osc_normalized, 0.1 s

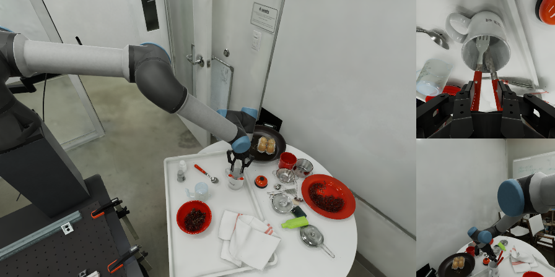R 671 -264 158, -43 -30 -85, 57 -82 0, 34. Camera 175 -684 1019, 42 56 -71, 80 -60 0

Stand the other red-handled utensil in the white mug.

[0.026, 0.035, 0.139, 0.018, -0.020, 0.000, 0.17]
